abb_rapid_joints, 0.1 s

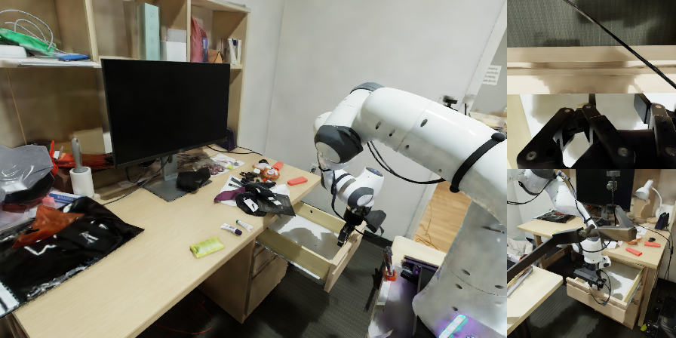R joints -5 76 -41 -110 100 139 -110, 301 -420 -121, 9 -1 -100, 9 100 0, 50. Camera 178 585 590, 47 -78 -42, -83 -55 10
MoveAbsJ [-5.2,75.7,-40.7,-109.9,100.4,138.8,-110.1], vmax, fine, tool0;
g_MoveTo 50.4;

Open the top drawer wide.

MoveAbsJ [-5.6,75.9,-40.6,-109.1,100.6,138.6,-110.3], vmax, fine, tool0;
